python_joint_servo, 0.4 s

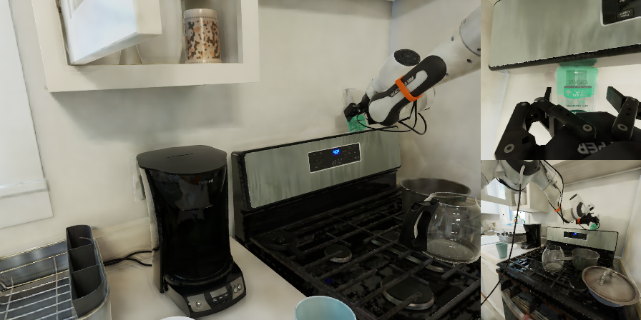R joints -10 36 -13 -85 -11 175 15, 841 -303 330, 74 -37 -56, 40 91 -9, 88. Camera 54 667 468, 84 -48 -24, -50 -86 -4
arm.servo_j([-0.173, 0.627, -0.231, -1.483, -0.196, 3.053, 0.269])
arm.gripper.move(0.088)

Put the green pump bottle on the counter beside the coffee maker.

arm.servo_j([-0.195, 0.723, -0.219, -1.348, -0.186, 3.014, 0.266])
